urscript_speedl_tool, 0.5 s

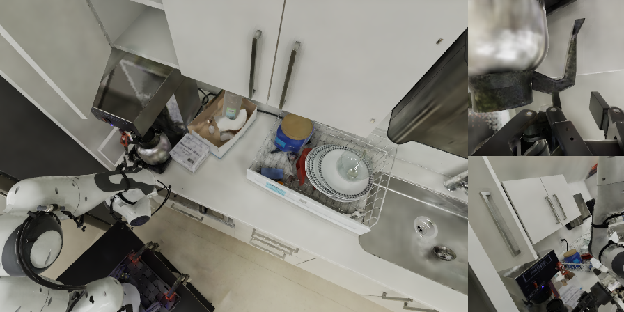R -472 1007 493, -38 31 87, -92 -15 -35, 36. Camera 1185, -1 89 45, 100 1 0

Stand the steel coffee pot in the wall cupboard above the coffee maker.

speedl(in_tool([0.000, 0.001, 0.000, 0.00, 0.01, 0.00]), a=5)
rq_move(151)
